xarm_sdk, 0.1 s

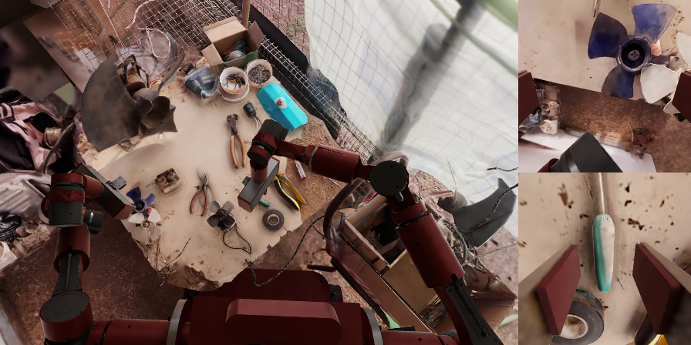R 424 40 32, -2 -2 -100, 87 -50 -1, 36. L 364 438 144, 21 1 -98, -62 -77 -14, 92. Camera 43 43 1106, 40 0 -92, 4 -100 2
right.set_servo_cartesian([423.7, 39.8, 32.3, -179.6, 1.7, 60.3])
right.set_gripper_position(334)
left.set_servo_cartesian([363.5, 437.5, 144.5, -171.9, -9.3, -40.0])
left.set_gripper_position(848)

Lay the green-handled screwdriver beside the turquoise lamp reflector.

right.set_servo_cartesian([423.2, 39.8, 14.6, -179.4, 1.8, 60.3])
right.set_gripper_position(329)
left.set_servo_cartesian([362.6, 436.6, 142.6, -171.9, -9.3, -39.9])
